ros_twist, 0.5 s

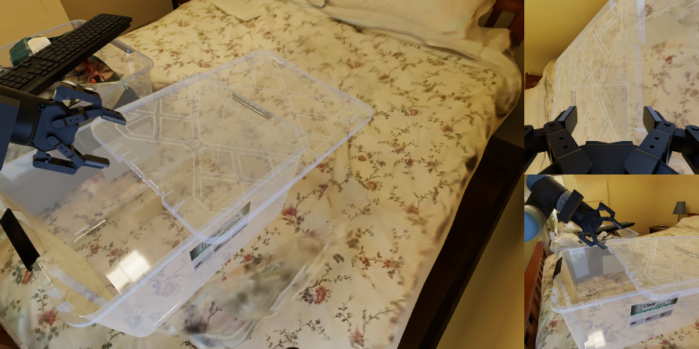R 522 38 338, 66 -40 -63, -68 4 -73, 75. Camera 408 -396 718, 47 40 -79, 65 -76 0

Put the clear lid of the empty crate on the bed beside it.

twist: {linear: {x: 0.003, y: 0.000, z: -0.012}, angular: {x: 0.00, y: 0.04, z: 0.00}}
gripper: {position: 0.075}
